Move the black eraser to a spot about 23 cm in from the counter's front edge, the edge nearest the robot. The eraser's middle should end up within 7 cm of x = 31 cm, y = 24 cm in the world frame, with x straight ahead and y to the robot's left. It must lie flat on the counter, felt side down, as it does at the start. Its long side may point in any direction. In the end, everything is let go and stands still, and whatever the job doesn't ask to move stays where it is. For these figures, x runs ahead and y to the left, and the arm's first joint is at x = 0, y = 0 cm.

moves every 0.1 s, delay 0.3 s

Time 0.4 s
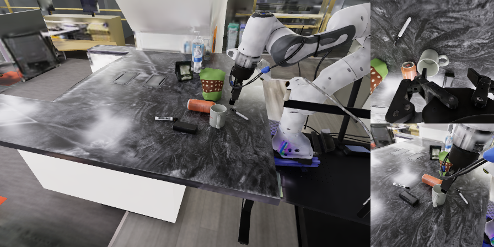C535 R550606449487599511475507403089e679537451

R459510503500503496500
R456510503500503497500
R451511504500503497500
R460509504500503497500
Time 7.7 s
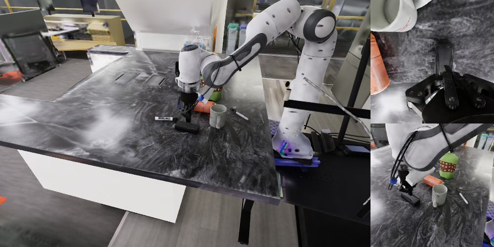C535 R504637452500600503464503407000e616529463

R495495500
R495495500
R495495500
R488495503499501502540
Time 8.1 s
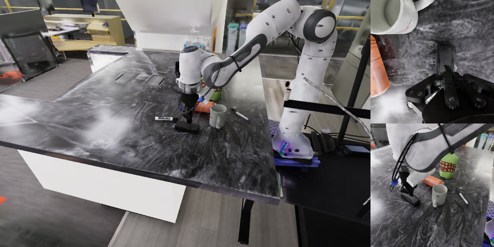C535 R505637452501600503464503407000e616529464

R482495507498501502540
R484495506498501501540
R487498504498501500540
R490513501498500500540
R492528499499499499540
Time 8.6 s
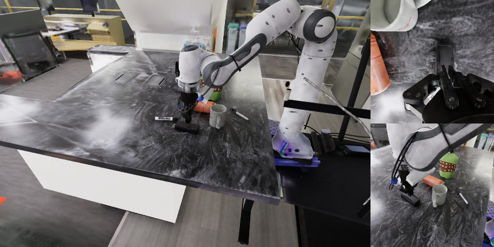C535 R502636454499600502463502407025e616529464

R493534499499499499540
R494537500499499499540
R495529501500499500534
R496521501501500500526
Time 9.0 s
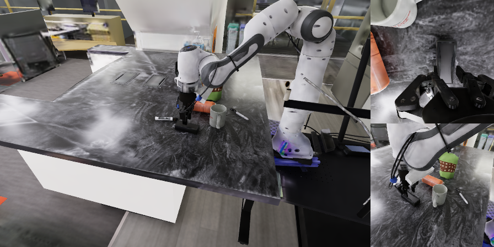C535 R501640454499600501463501407055e614530465

R496512502501500500460
R497506502502500501460
R497504502502500501460
R497503502502500501460
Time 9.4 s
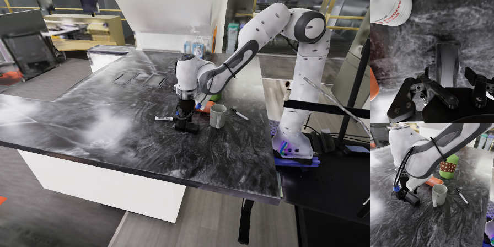C535 R501647453500600500463500407083e610531466

R498503502502500500460
R498503502502500500460
R498503501501501500460
R499503501501501500460
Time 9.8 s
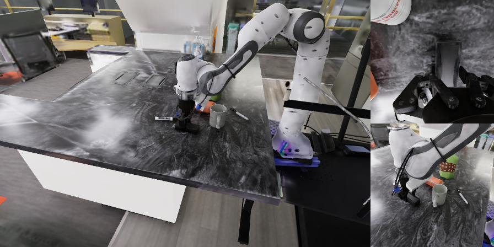C535 R501647453500600500464500407047e609532466

R499503500500501500460
R499503500
R499504500
R499503500
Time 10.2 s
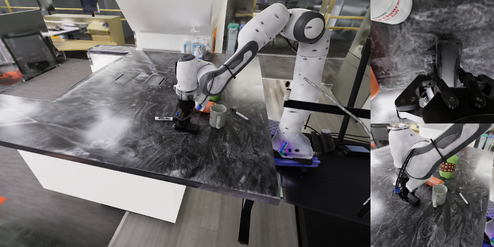C535 R500647454499600501463501407047e609532466

R500503500
R500493499
R500482499
R502471498
R505461497
R512454493
R518451490
R518459489
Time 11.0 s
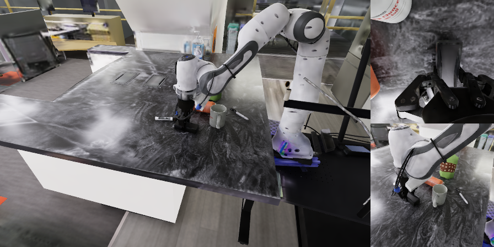C535 R500644454499600502463501407047e611531466

R515469491
R512479493
R510486494
R510488495
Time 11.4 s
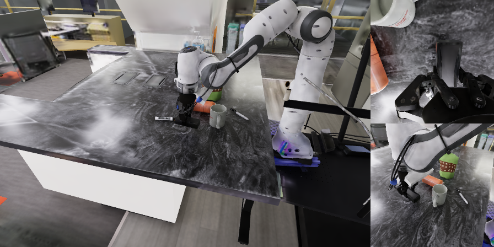C535 R501636453498600503462502407047e615530464

R508489496
R506490498
R504494499
R502498500
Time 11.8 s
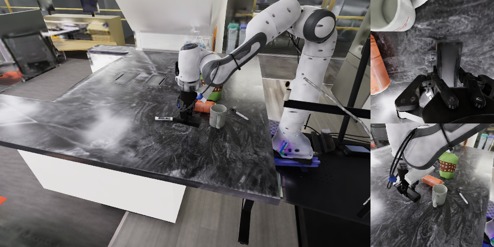C535 R503634452500600501462501408047e617529463

hold
R500503501
R499502501
R498501501
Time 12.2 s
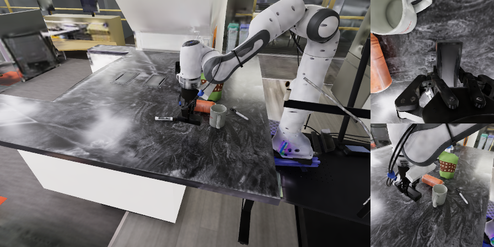C535 R504632451499600501463501407047e619528463

R497501500
R497501500
R497501499
R497501499
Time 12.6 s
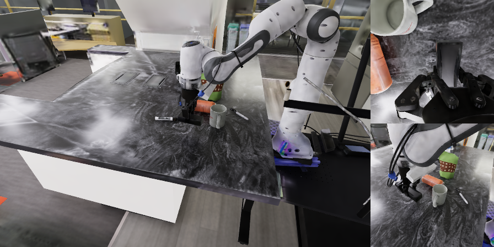C535 R505633452500600501463501407047e619528463

R497501499
R508500489
R518499478
R529498470
R538495468
R537494473
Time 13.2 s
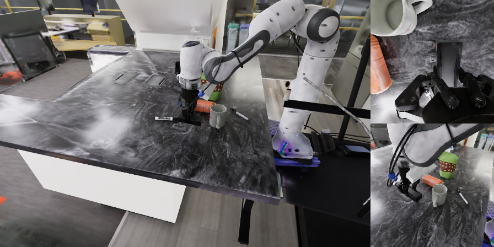C535 R506633449500600500464500407047e620528462

R541493477502502502490
R544494479502503502490
R541495483502503502490
R544496484502503502490
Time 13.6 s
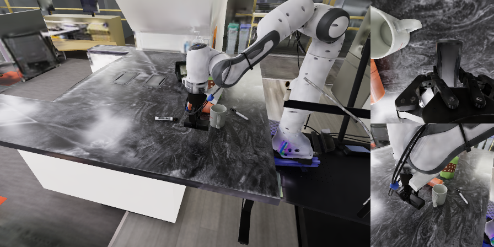C535 R515633440501600499466500406047e626527459

R547496485502503502490
R543496487502503502490
R545500488502503503490
R547503488501503503490
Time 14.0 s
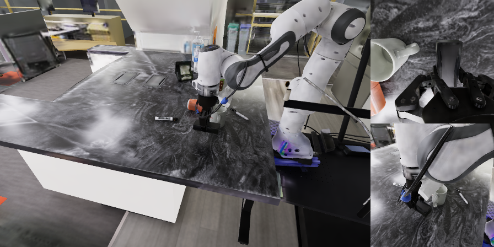C535 R526633434502600500466500406047e637526455

R542505489501503503490
R535516492501503503490
R529526493501503503490
R520523495501503503490
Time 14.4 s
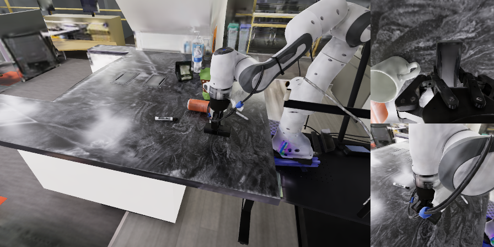C535 R538634430502600500466501406047e647527453

R512523497501503502490
R506521497501502502490
R502518496500502502490
R501516495
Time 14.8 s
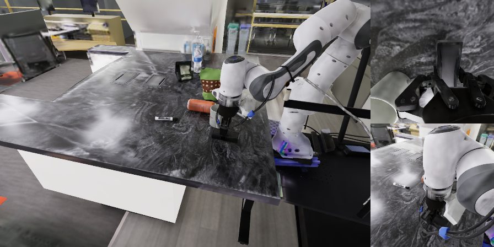C535 R545642429501600501465501406047e652528452

R500512494
R499508494
R500505494500502501524
R501505494500502500524
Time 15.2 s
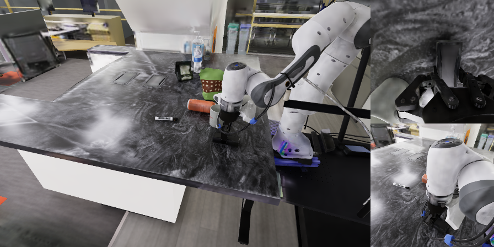C535 R546647429500600501465501406047e651527452

R501505495500502500524
R500504495500502500516
R499501495500502501508
R500500495
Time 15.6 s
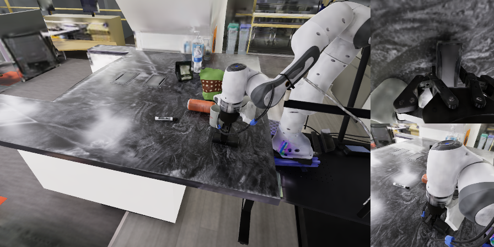C535 R546648429500600501465501406062e650527452

R500499496
R500499498
hold
hold
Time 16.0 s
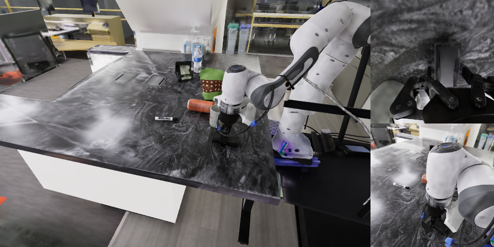C535 R546649428500600501464501407070e649527452

R500499502
R500499502
R500485502500500500519
R500471502500500500519
R500448502500500500516
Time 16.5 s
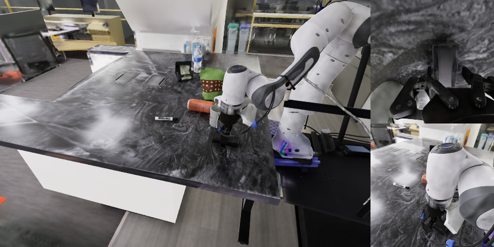C535 R546649427500600501463501407070e650527452

R501429501500500499507
R502441501
R503460501
R505481501
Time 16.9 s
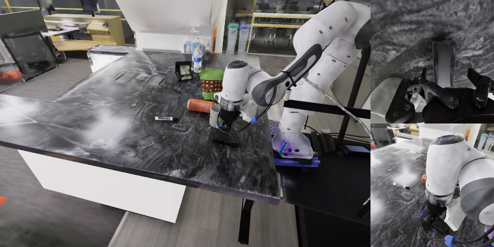C535 R545640428499600501462501407089e653528452

R505494502
R504497502
R502497501
R500497500
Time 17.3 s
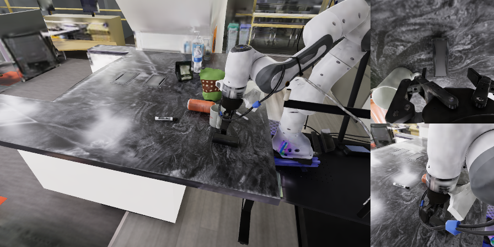C535 R545630428498600501462501408090e659529452

R499497499
R499499498
hold
hold
